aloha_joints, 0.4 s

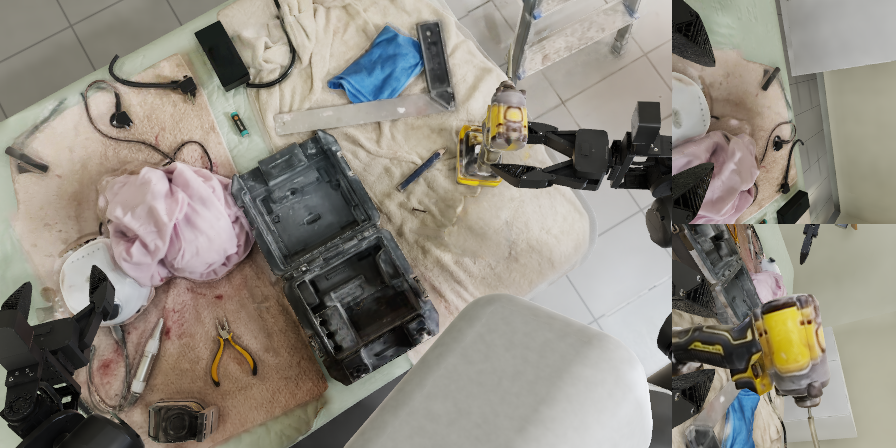R joints 22 -32 -12 -71 -36 -18 71, 320 -344 122, 64 75 -20, 70 -67 -24, 52. L joints 6 7 19 -117 -13 47 -43, 494 325 170, 80 -24 -55, -29 -96 1, 92. Camera 196 35 1076, 16 -10 -98, -52 -86 0
[0.107, 0.114, 0.327, -2.039, -0.227, 0.816, -0.752, 1.00, 0.378, -0.553, -0.206, -1.231, -0.636, -0.314, 1.238, 0.56]

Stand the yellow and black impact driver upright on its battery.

[0.107, 0.114, 0.327, -2.039, -0.227, 0.816, -0.752, 1.00, 0.301, -0.525, -0.189, -1.113, -0.633, -0.376, 1.297, 0.14]
